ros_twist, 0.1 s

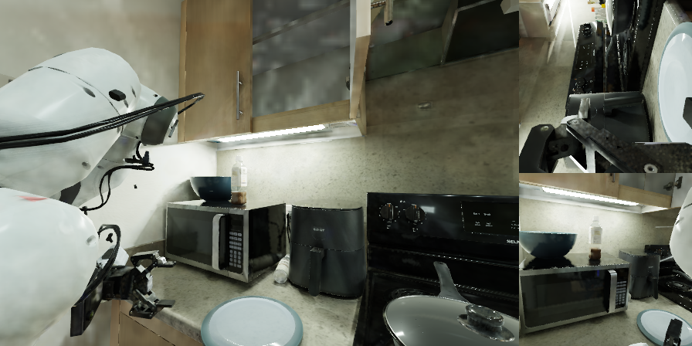R 346 111 129, 39 -92 1, 0 -1 -100, 88. Camera -28 -300 374, 90 44 5, 44 -90 1

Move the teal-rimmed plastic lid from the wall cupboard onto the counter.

twist: {linear: {x: 0.001, y: 0.003, z: 0.004}, angular: {x: 0.00, y: 0.00, z: 0.00}}
gripper: {position: 0.088}
